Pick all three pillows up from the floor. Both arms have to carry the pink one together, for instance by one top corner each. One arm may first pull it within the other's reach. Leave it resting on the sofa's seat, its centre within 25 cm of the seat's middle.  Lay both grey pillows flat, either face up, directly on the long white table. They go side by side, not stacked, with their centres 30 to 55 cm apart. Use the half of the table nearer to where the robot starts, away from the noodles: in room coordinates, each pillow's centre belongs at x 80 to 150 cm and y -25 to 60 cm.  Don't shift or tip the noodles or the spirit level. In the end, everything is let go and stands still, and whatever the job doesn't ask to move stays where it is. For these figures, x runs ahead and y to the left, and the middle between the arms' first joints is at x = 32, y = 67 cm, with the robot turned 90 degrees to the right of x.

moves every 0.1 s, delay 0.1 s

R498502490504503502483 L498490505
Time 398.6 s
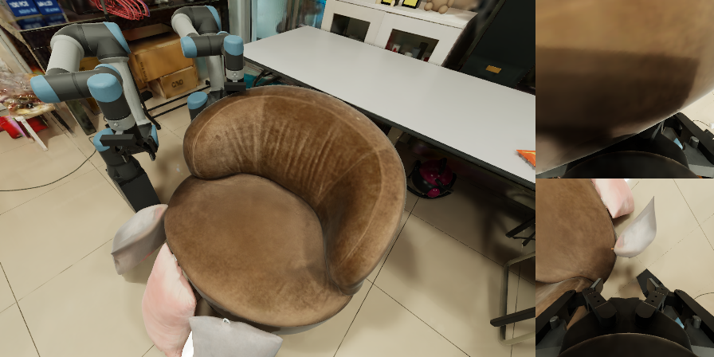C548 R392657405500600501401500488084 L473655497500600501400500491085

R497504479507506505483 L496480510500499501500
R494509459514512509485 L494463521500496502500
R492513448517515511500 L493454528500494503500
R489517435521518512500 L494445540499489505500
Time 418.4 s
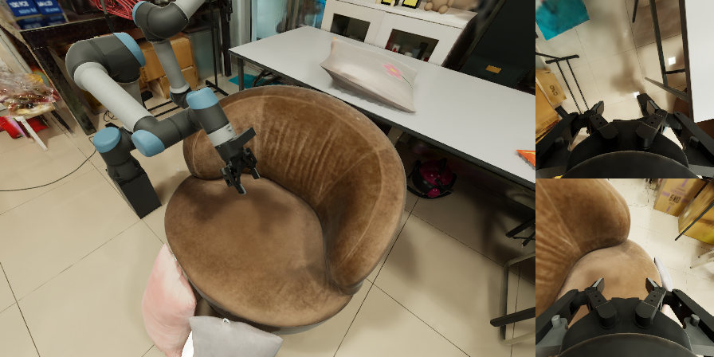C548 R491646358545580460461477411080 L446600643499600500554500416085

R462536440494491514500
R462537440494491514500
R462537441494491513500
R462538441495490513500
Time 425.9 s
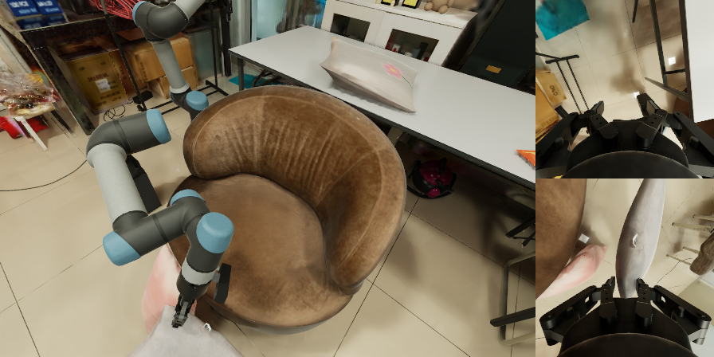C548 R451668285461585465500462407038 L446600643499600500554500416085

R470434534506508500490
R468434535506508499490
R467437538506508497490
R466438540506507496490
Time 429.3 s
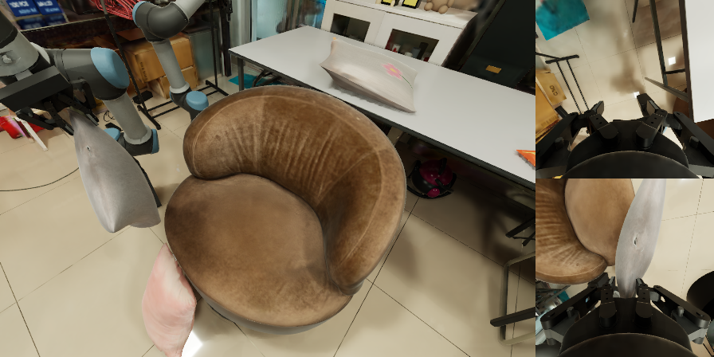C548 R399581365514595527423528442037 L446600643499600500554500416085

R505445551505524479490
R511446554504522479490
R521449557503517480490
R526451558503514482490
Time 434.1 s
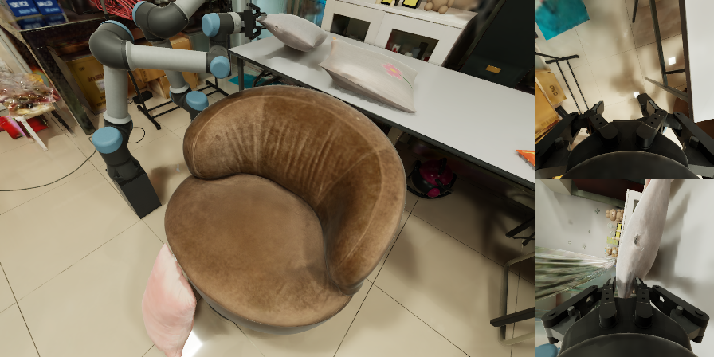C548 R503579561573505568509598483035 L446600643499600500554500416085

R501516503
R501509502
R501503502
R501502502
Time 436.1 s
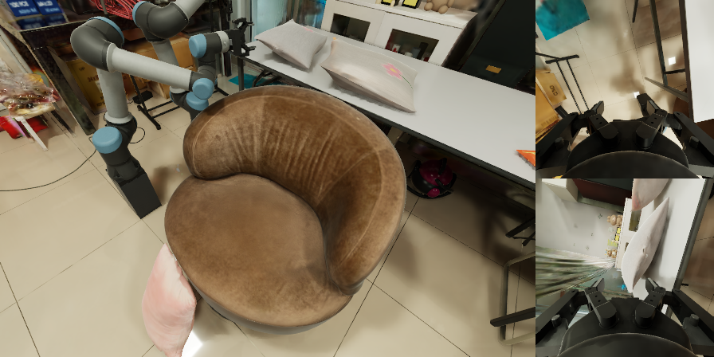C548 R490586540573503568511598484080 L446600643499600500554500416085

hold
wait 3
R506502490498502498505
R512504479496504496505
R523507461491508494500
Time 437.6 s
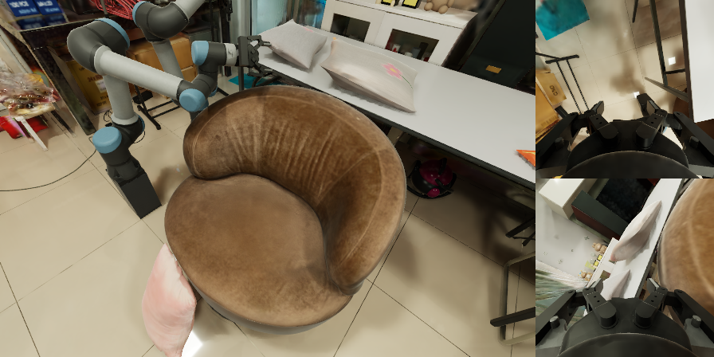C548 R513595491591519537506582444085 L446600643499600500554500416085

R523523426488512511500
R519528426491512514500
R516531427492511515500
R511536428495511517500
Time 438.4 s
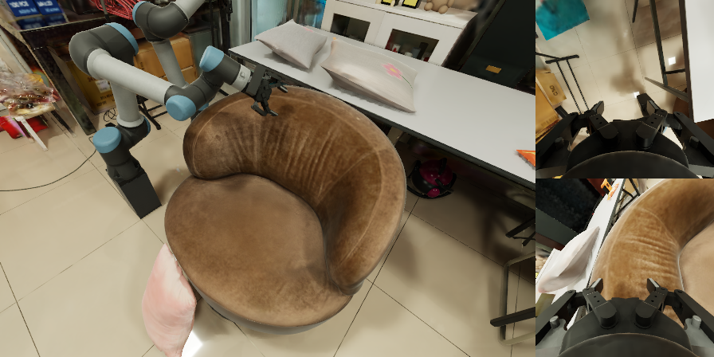C548 R522619436579561506456563436085 L446600643499600500554500416085

R495541430501511521500
R490540431501510521500
R488540430502510522500
R483539431502509521500
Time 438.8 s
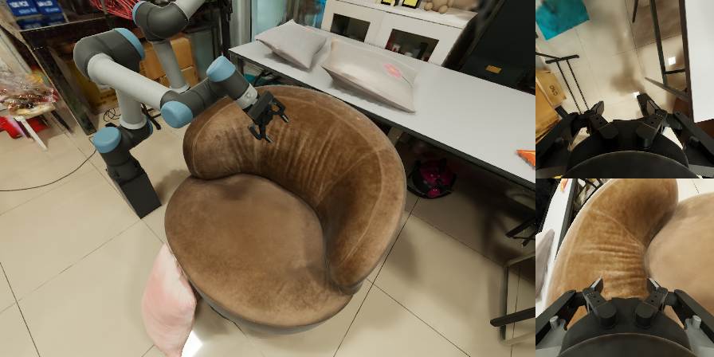C548 R518633411560580498433549444085 L446600643499600500554500416085

R481538431503509521500
R477538432503508521500
R476537432503508521500
R473538434503508521500
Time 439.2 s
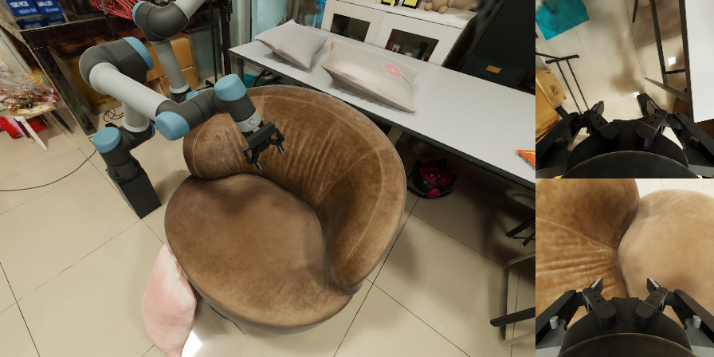C548 R511645390540592497419534453085 L446600643499600500554500416085

R472538435503508520500
R470538436504507519500
R469539436504506518500
R467539437505505517500
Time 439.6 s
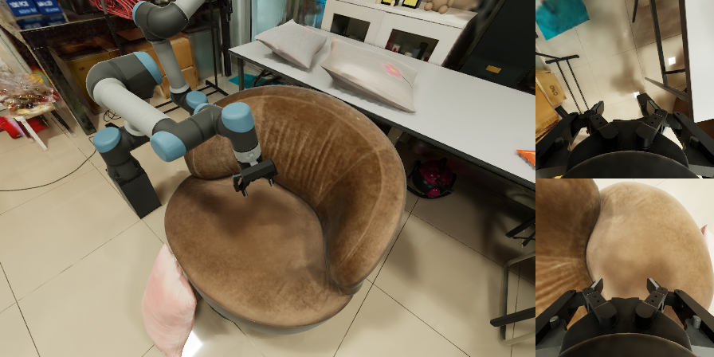C548 R498659364514599499408513462085 L446600643499600500554500416085

R466539438505505517500
R464539439505505516500
R464539440504505515500
R462541441504504514500
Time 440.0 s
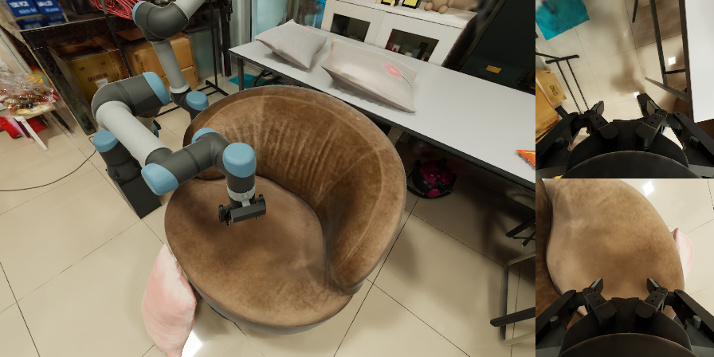C548 R487671345497600504405498468085 L446600643499600500554500416085

R462540442505504513500
R460541443505503513500
R460541444505503512500
R459542446504502511500
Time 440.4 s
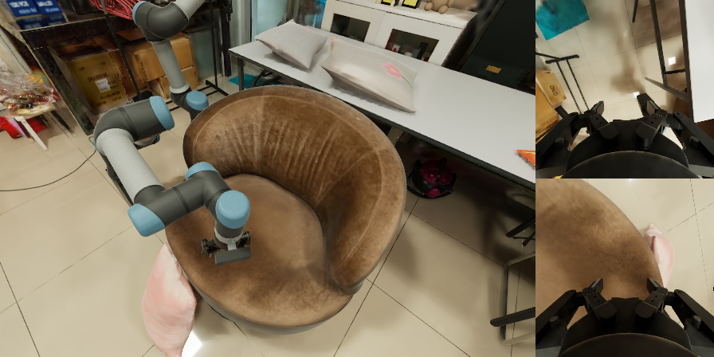C548 R473685325481598510406485471085 L446600643499600500554500416085

R459542447503503510500
R462539453502502508500
R466535459502502507500
R475526471502501505500
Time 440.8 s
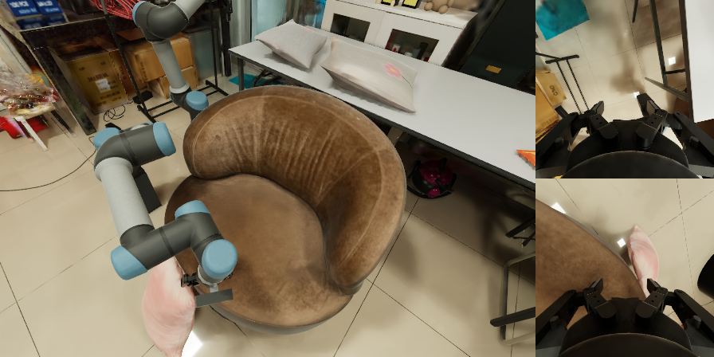C548 R458699306471595514407475473085 L446600643499600500554500416085

R481520478501501504500
R490512489
R495507495
R500503499
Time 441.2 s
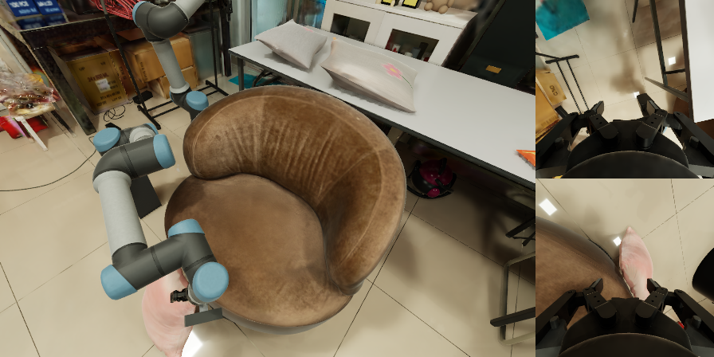C548 R454702303469594515407473474085 L446600643499600500554500416085

R500502499
R500502499
R500503500
R500502500
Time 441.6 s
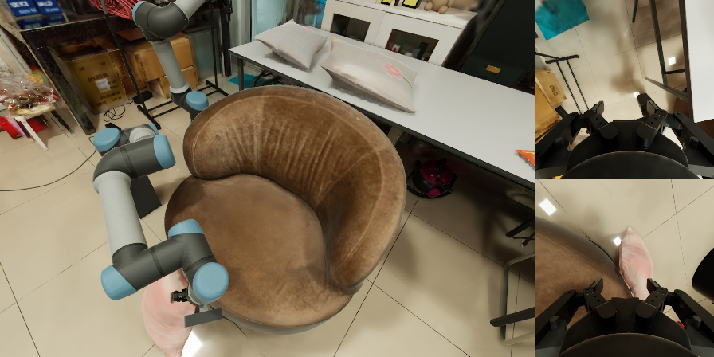C548 R455703302468594515407473474085 L446600643499600500554500416085

hold
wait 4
R493507499
R487513499
R481517498
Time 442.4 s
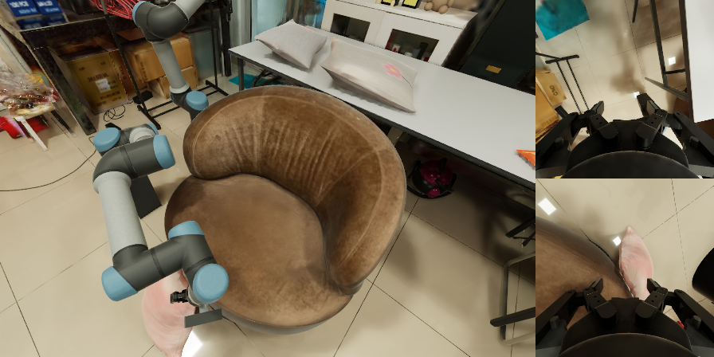C548 R452707302468593515407473474085 L446600643499600500554500416085

R481515498
R482514498
R485512499
R488511500
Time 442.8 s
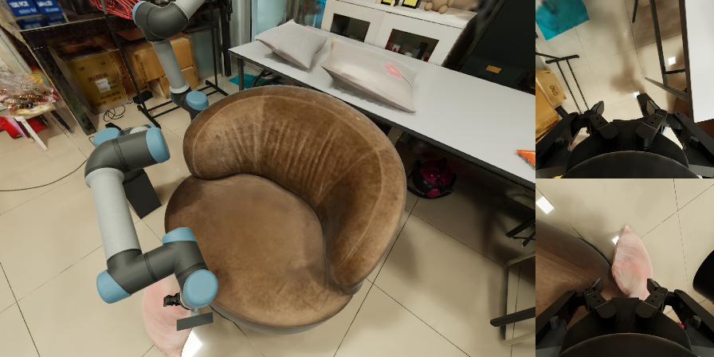C548 R446713302468593515408473474085 L446600643499600500554500416085

R488511500
R489510500
R489509500
R490508500
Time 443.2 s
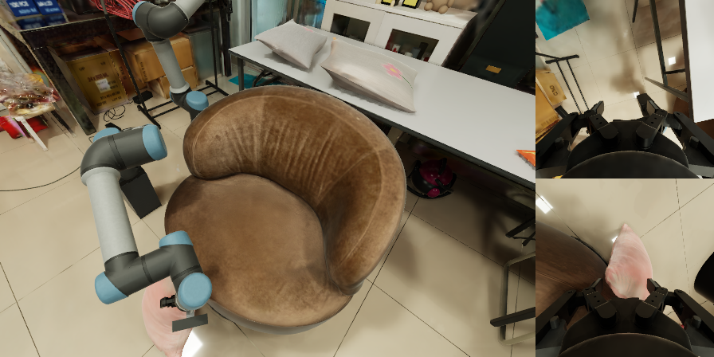C548 R442718302468593515408473474085 L446600643499600500554500416085

R490508500
R491507499
R491507499
R491506499
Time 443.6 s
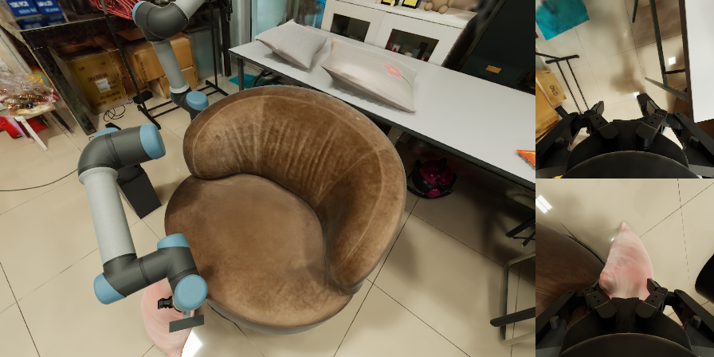C548 R439723302468593515407473474085 L446600643499600500554500416085

R490505499
R494501499
R497498499
R499496499500500499460
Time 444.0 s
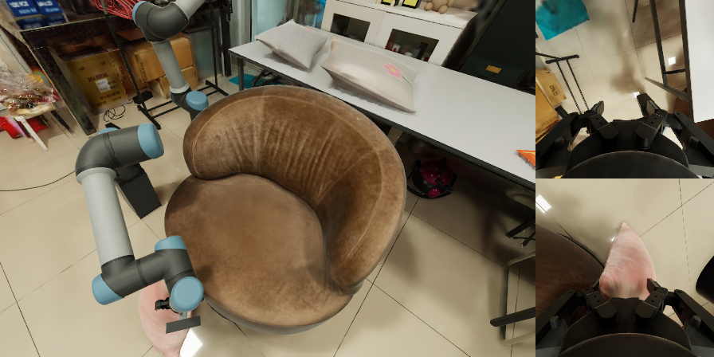C548 R437725302468594515407473474084 L446600643499600500554500416085

R499496499500500499460
R499495499500500499460
R500495499500500500460
R500496500500500500460
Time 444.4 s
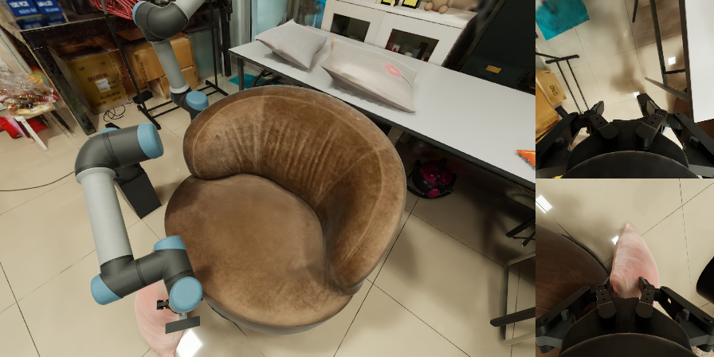C548 R437725302469594516407473473041 L446600643499600500554500416085

R500498500500500500460
R500500500500500500469
R500500500500500500469
R500500500500500500469
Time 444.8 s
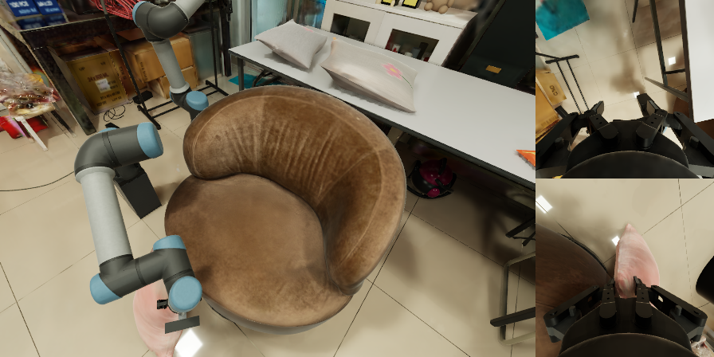C548 R437724302469594515407473474031 L446600643499600500554500416085

hold
hold
hold
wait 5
R493496499502501497490 L506496491499501500487
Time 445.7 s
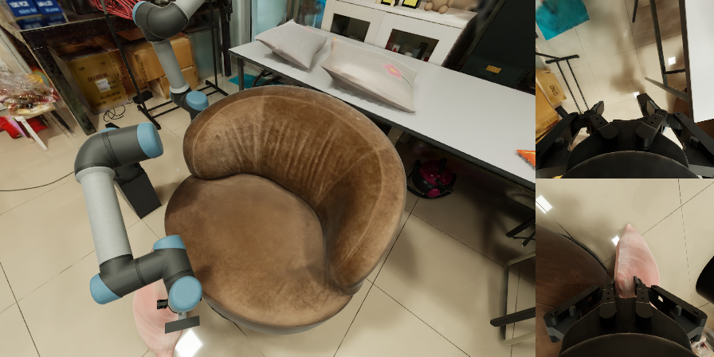C548 R437724302469594516407474474031 L446600643499600500554500416084

R486492498504502495490 L512493481499502500487
R477488497505503492490 L523486465498505501488
R474486497506504491490 L529483456499507501500
R470486497507505490490 L535478445498511500500
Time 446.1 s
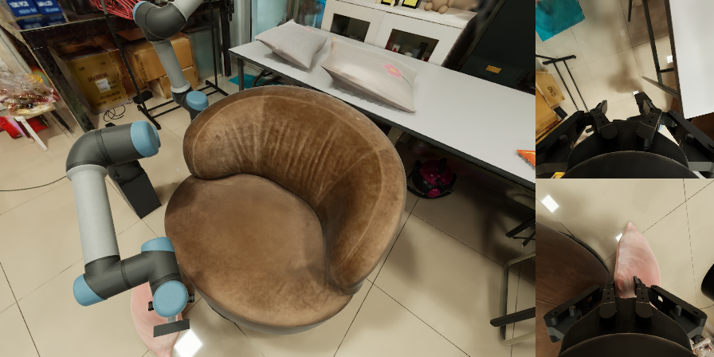C548 R429720301478595523404484476030 L454595630498600498548499412072

R468486497507505489490 L537477440498513499500
R465488498507506488490 L537475436498516498500
R462488499507507487490 L536476435498518498500
R459488500507509487490 L534477433498520498500
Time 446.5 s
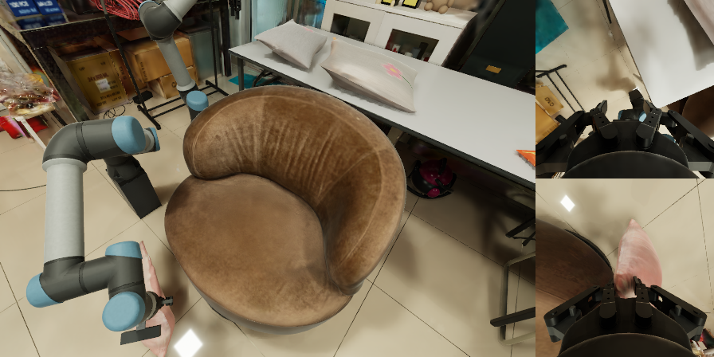C548 R416716300495595532401500483030 L468587608499600496530496405072

R458488501506510487490 L533479431497522498500
R458489506503513488490 L530481429497524498500
R459490509501516488490 L528483429496526498500
R462491514499518490490 L524486427497529499500
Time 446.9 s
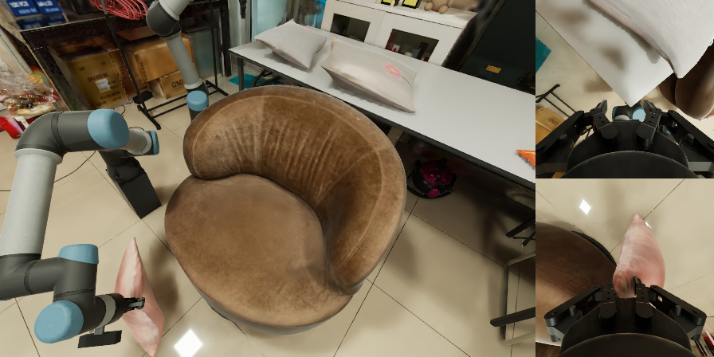C548 R401711301515593534401516500030 L479581583499600492499492400072

R464492516498519492490 L522488426497530500500
R466494519498520495490 L519492425498532501500
R466496520497521496490 L518495425498533502500
R467498521498521498490 L514501424500534503500
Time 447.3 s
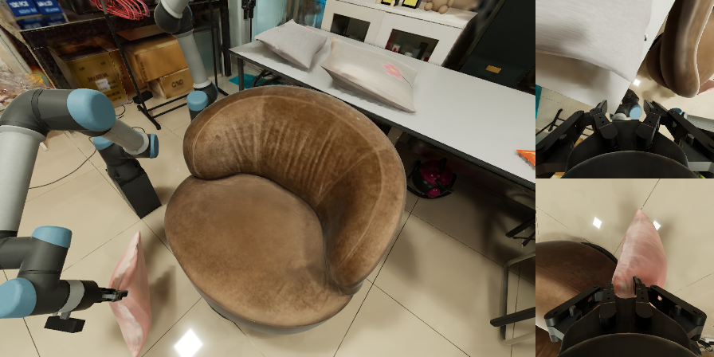C548 R389708307529592525406523524030 L486578556494599491461489409072

R466499523498521499490 L511503423501534504500
R465499523499521500490 L506507423502533504500
R465499524499521501490 L504509424502532504500
R465499524499521501490 L500514424503531504500
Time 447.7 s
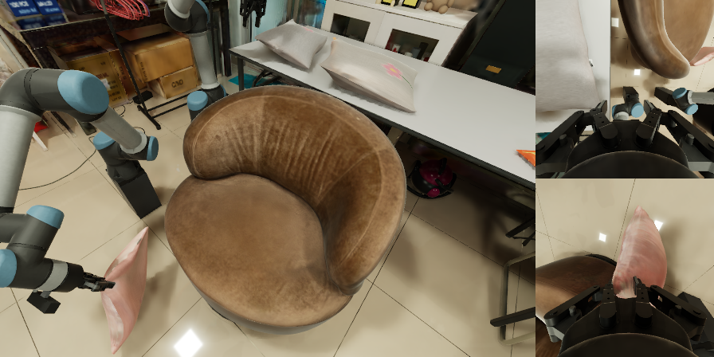C548 R377707315534593514415524547030 L488581528487599497428488432072

R464500524499521501490 L498516425504530505500
R464499524498521501490 L494520426505528505500
R464499524498521501490 L492523427506526504500
R464499524498521502490 L488526428506524503500
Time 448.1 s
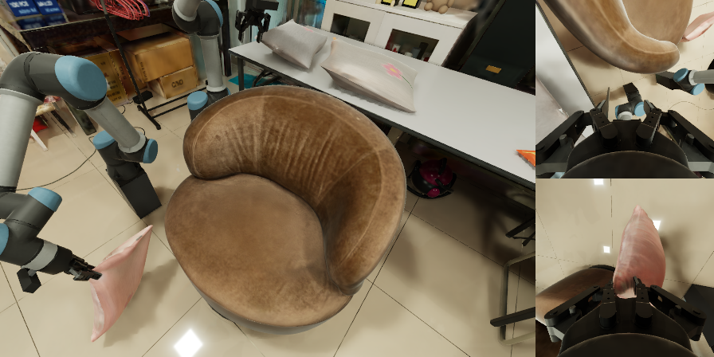C548 R364706322535594502430525566029 L486588502482598509410487459072

R464499523499521502490 L486528430506523503500
R465499523499521502490 L483531431506521503500
R466500524499521502490 L482533433506520502500
R468501524499521502490 L479536434505519501500
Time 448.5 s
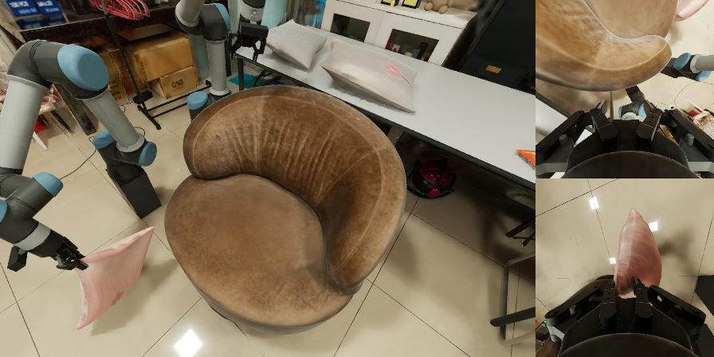C548 R353705329533594491446526580028 L481597480482597519403486480072

R470501525499521502490 L477537435504518501500
R474501525499521502490 L474539436502516502500
R477501526499521502490 L473539437501516503500
R483501526500521503490 L471539438498515503500
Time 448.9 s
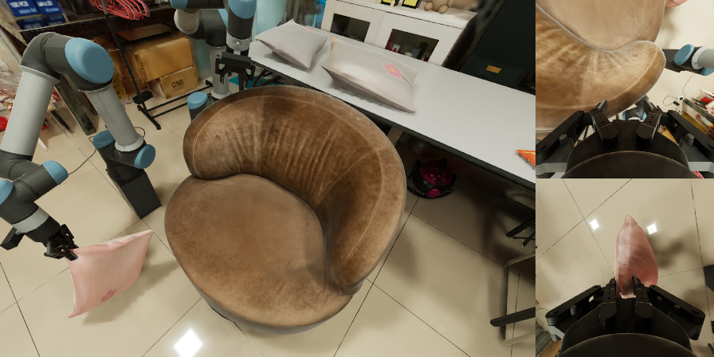C548 R342704337526594479471528592027 L471612455485595526401484503072

R487501526500521503490 L470539439497515503500
R494501522500517503490 L468540439494514504500
R497501518500514502490 L467541440493514506500
R500501510500507501490 L465541440491514507500
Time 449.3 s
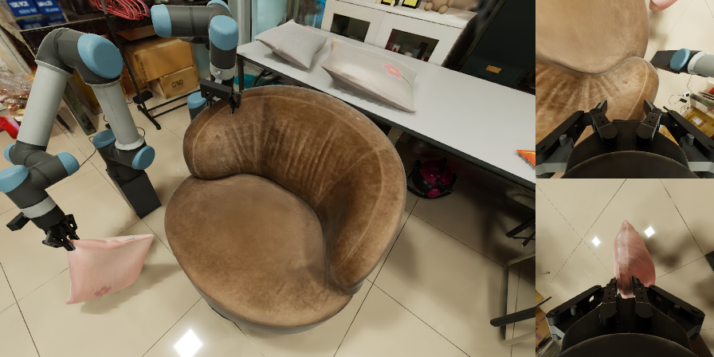C548 R340704344519595475488528595026 L461624435485596522404480520072

R500501505500503500490 L465541441491514507500
L464542443489515508500
L463543444489515508500
R501501502 L461544446488517509500
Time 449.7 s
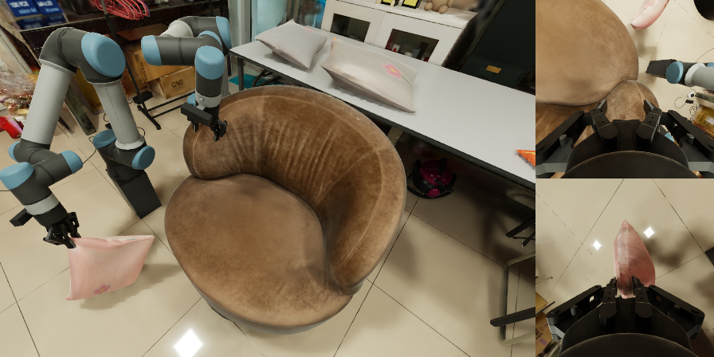C548 R340704344518595474491528596026 L449639415479597512411475539072

R501501502 L460545446488517509500
L459546449486519510500
L459547450486519510500
L458547452484521510500
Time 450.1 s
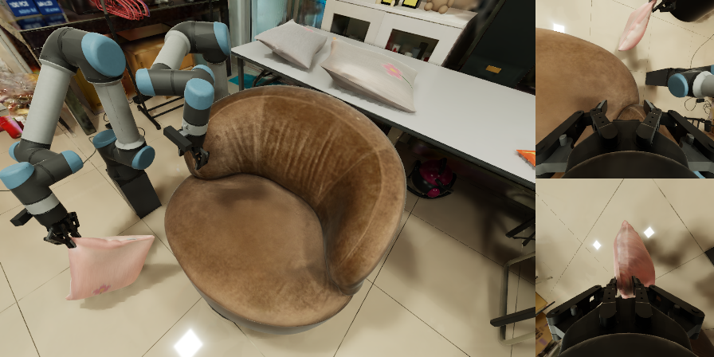C548 R340704345518595474491528596026 L435655396469595502426475562072

L457548452483521509500
L456549455481522509500
L455551456481523509500
L455553461482522508500
